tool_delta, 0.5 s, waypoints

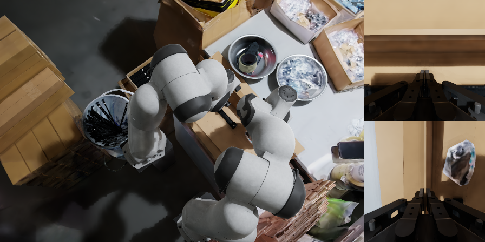R 371 1170 332, -1 100 0, -76 0 -64, 4. L 194 1248 449, 6 100 4, 64 -1 -77, 1. Camera 1249, 0 96 26, 100 0 0

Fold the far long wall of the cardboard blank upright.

R500518499500501500497 L495498507501499500499
